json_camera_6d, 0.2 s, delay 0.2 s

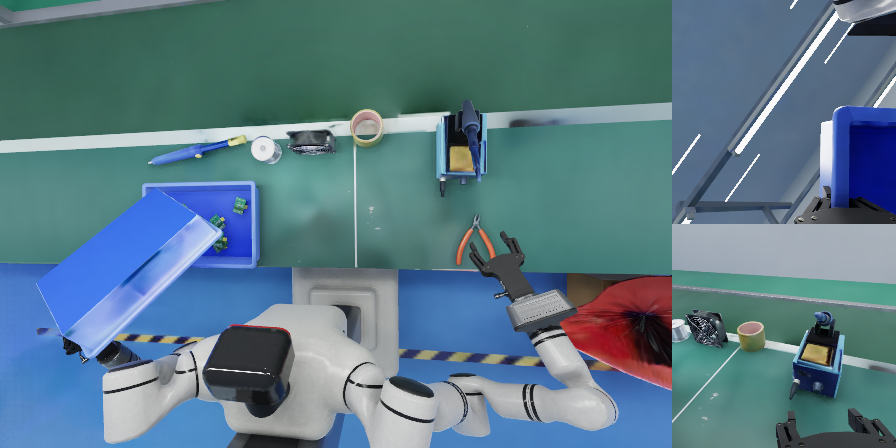R 341 43 709, -20 -76 62, 92 -37 -15, 62. L -557 207 667, -11 -72 -69, 66 -57 48, 5. Camera 933, -16 3 -99
{"right": {"position": [0.341, 0.043, 0.709], "rotation": [-0.342, -0.539, -0.770, 0.918, -0.367, -0.152], "gripper": 0.062}, "left": {"position": [-0.557, 0.207, 0.667], "rotation": [0.740, 0.402, -0.539, 0.663, -0.571, 0.485], "gripper": 0.005}}

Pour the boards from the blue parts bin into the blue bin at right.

{"right": {"position": [0.341, 0.043, 0.709], "rotation": [-0.342, -0.539, -0.770, 0.918, -0.367, -0.152], "gripper": 0.062}, "left": {"position": [-0.545, 0.219, 0.671], "rotation": [0.761, 0.390, -0.518, 0.635, -0.609, 0.475], "gripper": 0.000}}
